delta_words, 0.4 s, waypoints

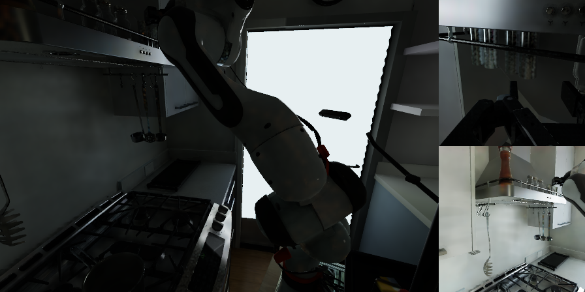R -187 -164 719, -68 0 74, -74 0 -68, 53. Camera 694, 0 30 96, 100 0 0

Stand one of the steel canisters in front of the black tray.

R left 61 up 6 away 69 tipaway 0 close 1
